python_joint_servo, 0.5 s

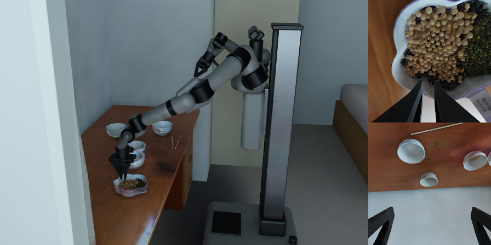R joints 51 82 116 -136 28 -66 -91, 272 -240 370, 55 7 -83, -1 100 8, 89. L joints -57 40 -66 -54 -11 6 -62, 513 367 68, 0 8 -100, -100 -2 0, 12. Camera 70 1790 845, 12 -93 -34, -99 -13 0
right.servo_j([0.898, 1.437, 2.022, -2.370, 0.484, -1.150, -1.594])
right.gripper.move(0.089)
left.servo_j([-0.995, 0.704, -1.150, -0.939, -0.186, 0.103, -1.086])
left.gripper.move(0.012)

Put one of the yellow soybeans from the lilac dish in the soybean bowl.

left.servo_j([-0.965, 0.672, -1.129, -0.900, -0.213, 0.084, -1.069])
